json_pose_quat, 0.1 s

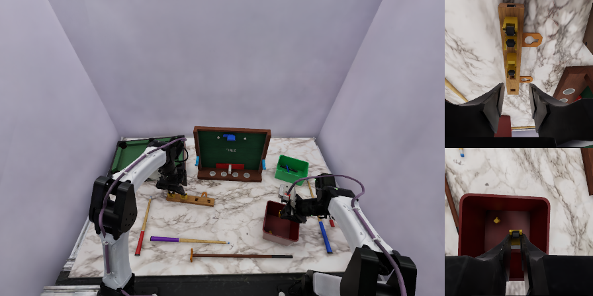R 243 -247 110, 25 71 -65, 96 -26 9, 16. L 376 152 85, 1 0 -100, 99 -12 1, 37. Camera -96 -5 840, 68 -2 -73, -2 -100 1
{"right": {"position": [0.243, -0.247, 0.110], "rotation": [0.221, -0.710, -0.568, -0.353], "gripper": 0.016}, "left": {"position": [0.376, 0.152, 0.085], "rotation": [0.003, 0.748, 0.664, 0.001], "gripper": 0.037}}

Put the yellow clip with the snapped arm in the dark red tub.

{"right": {"position": [0.230, -0.243, 0.100], "rotation": [0.253, -0.721, -0.550, -0.337], "gripper": 0.038}, "left": {"position": [0.377, 0.153, 0.084], "rotation": [-0.001, 0.748, 0.664, 0.002], "gripper": 0.036}}
